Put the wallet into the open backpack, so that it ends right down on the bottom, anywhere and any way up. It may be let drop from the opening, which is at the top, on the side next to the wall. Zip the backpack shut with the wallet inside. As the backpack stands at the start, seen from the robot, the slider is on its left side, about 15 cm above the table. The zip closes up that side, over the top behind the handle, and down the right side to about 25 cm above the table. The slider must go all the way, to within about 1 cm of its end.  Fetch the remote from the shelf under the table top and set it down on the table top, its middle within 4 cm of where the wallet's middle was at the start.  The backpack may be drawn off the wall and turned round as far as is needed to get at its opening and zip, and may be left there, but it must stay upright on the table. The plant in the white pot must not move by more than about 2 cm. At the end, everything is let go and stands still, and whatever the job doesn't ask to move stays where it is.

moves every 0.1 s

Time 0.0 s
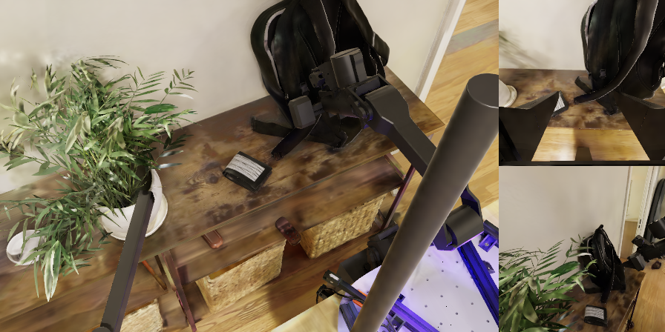C554 R533694438462563568587501549086

R498506504502501500460
R495514509504501499460
R492522514508502499460
R491526518510503499468
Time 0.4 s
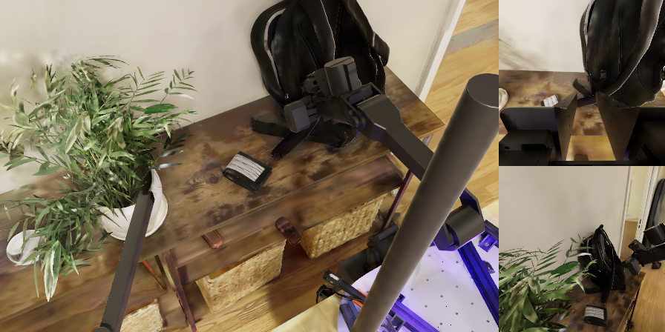C554 R530700442464558573588497547025

R490533521511505499489
R489534523512505500495
R488536523512506501505
R488535524512506501500
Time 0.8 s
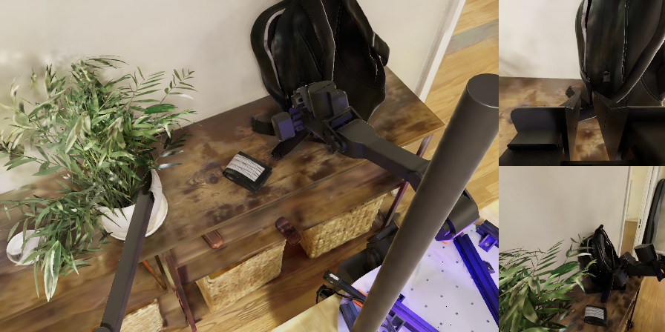C554 R526714451469545584591489539017

R491533523510507501500
R493531521509507501500
R494525517507505502500
R495520515506504502500
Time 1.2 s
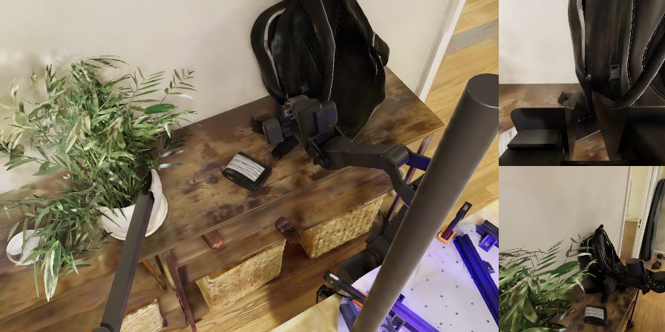C554 R523726459476534591595487530017

R497514511504503501500
R499511508502502500500
R499506503
R499502501
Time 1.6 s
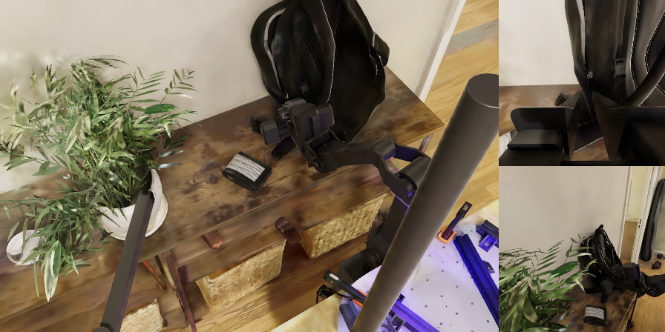C554 R523729462478531592595487527017

hold
hold
R499501503
R498503507500501500500
R496503512
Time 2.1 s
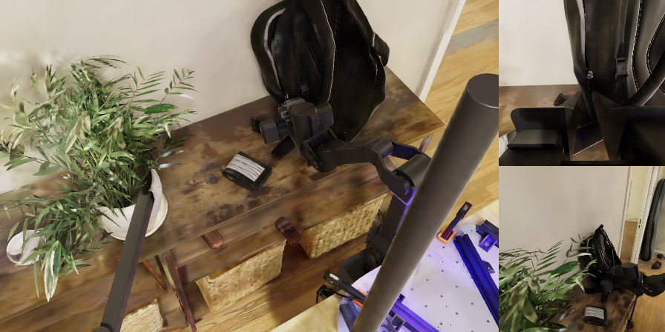C554 R522730464479531593596487526017

R495504515500502500500
R496504517
R496504517500502500500
R496503514
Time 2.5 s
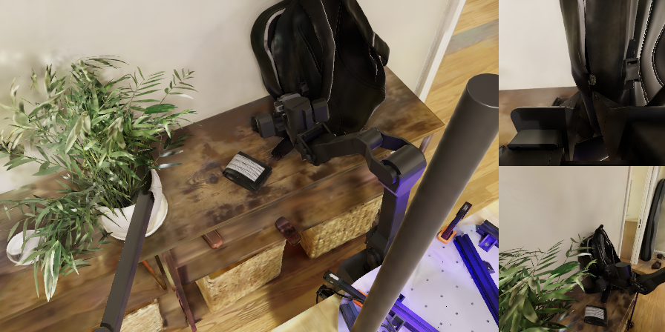C554 R521732470482532593596486524017

R497502512501502500500
R498502506
R500501502
hold
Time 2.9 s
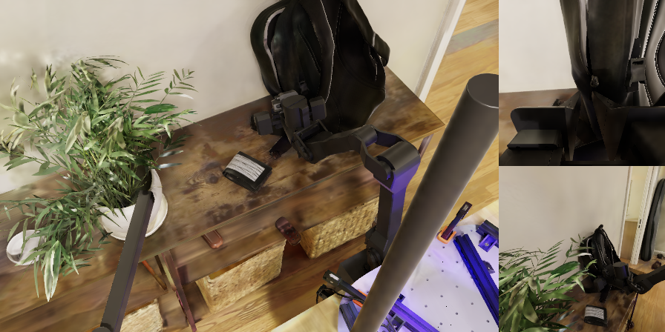C554 R520733472482531594596486523017

hold
hold
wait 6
R500500500500500500482
R500500500499500500482
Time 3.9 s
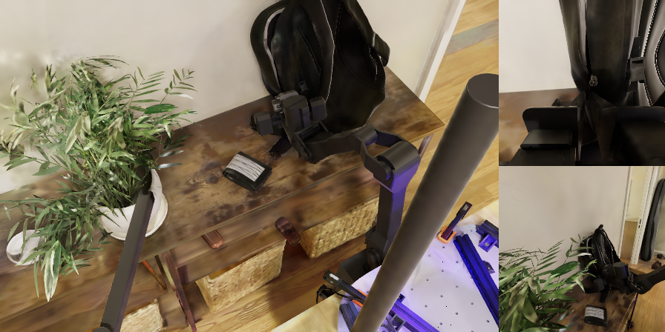C554 R520733472483531594596486522004

R500500500500500500495
hold
hold
hold
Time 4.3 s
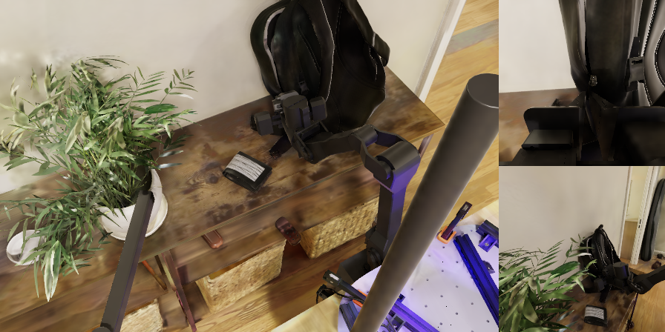C554 R520733473483531594596486522004

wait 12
R502499494499499501496
R504500488499498500496
R508501479499497500496
R509500474499497500496
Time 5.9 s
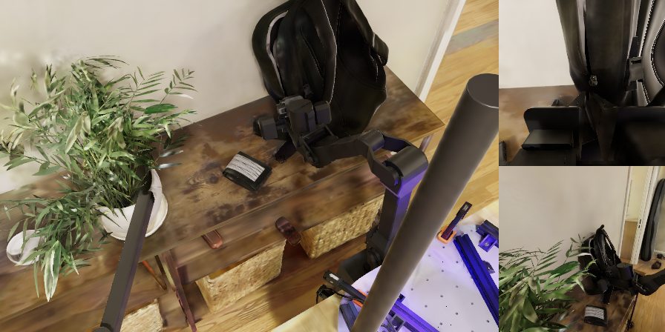C554 R523733467481532593596487524004

R511501470498496500496
R511501467498495500496
R513502466498495500496
R514502466498496499496
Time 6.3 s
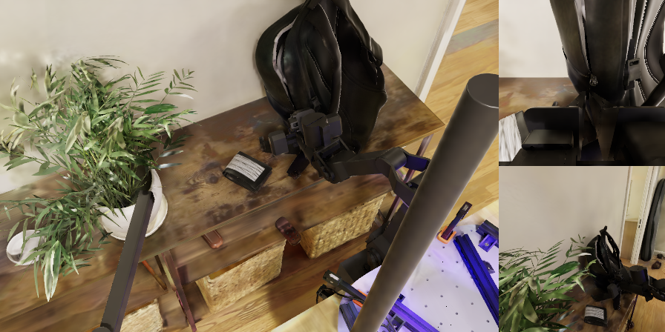C554 R528732454476534591595488530003

R517502467497497499496
R519502468497497500496
R519500469498497501496
R519501469498497500496
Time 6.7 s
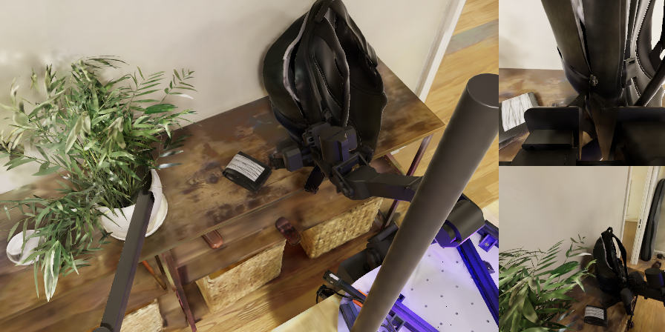C554 R535732442472536589593489534003

R521501470498498500496
R522501470498498500496
R525502474497500501496
R529501479497503501496
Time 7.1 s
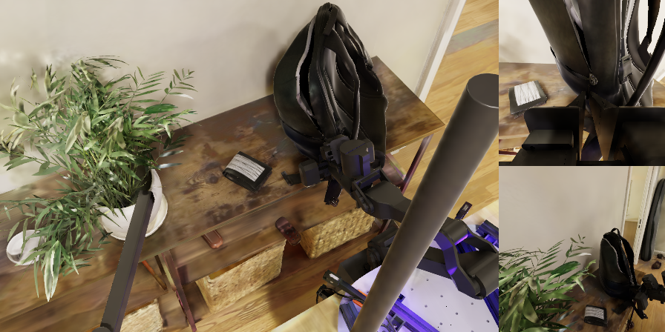C554 R545732431470539587593492535003

R532502484496505502496
R535503487496507502496
R536500490497510503496
R536501491497511502496
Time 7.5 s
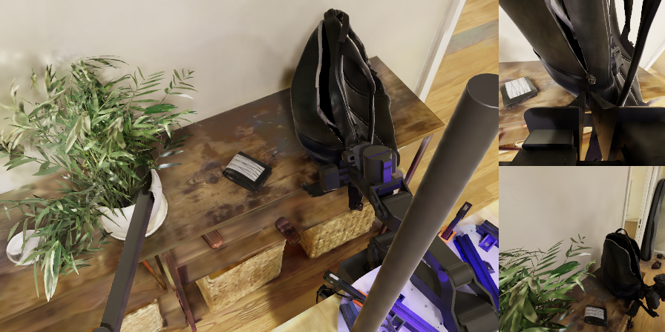C554 R558732426479542588597496525003

R536500495497512502496
R535499497497512503496
R530499498498511503496
R526499499499510503496
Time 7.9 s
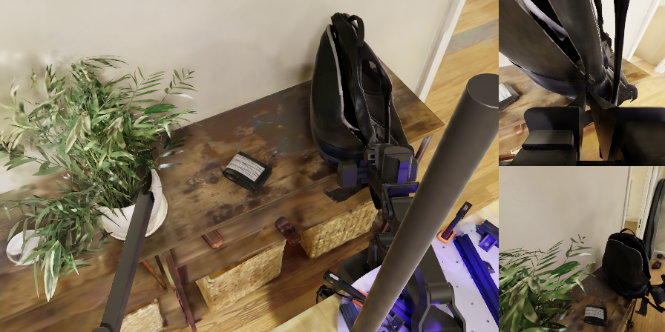C554 R571733425491545589600501510003

R519500499499508502496
R515500499499506501496
R507499500500503501496
R503499500
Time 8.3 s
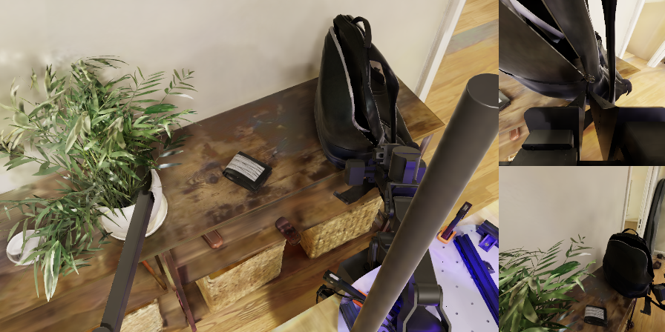C554 R576733424496546589600503503003

hold
hold
R500500500500500499522
R500499501500500499522
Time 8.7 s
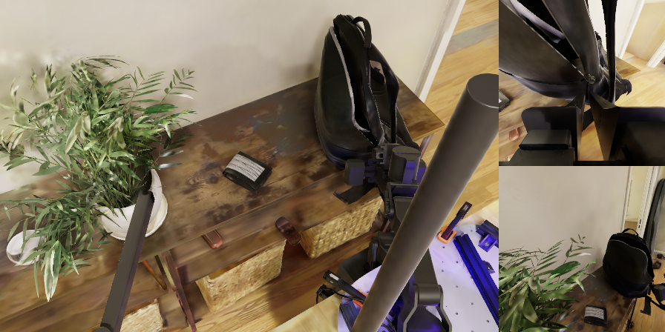C554 R576732424496546589600503503016

R501499500500500500519
hold
hold
hold
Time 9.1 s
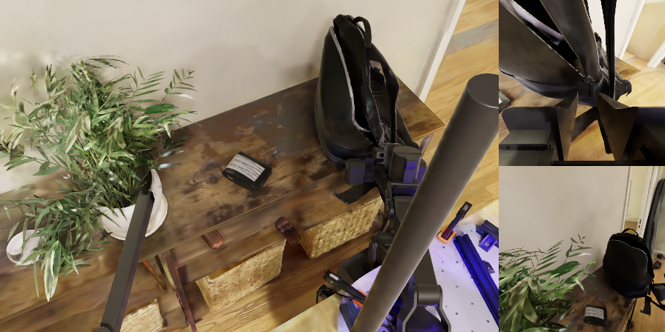C554 R576732424496546589600503503026

R500497496496501500500
R500493491492501500500
R498485486489500499500
R496480484489499498500
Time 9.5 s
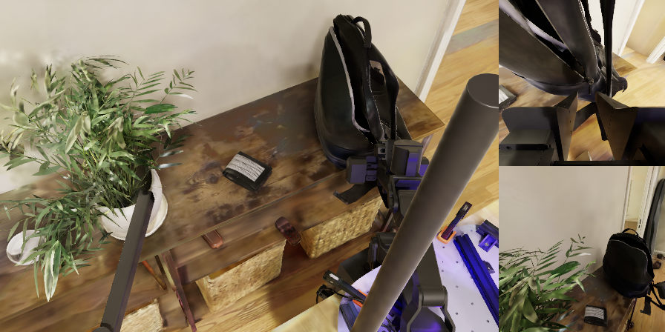C554 R575727420497554584600502503026

R487470485495494496500
R481464487500491493500
R475458493507488493500
R472455496512486494500
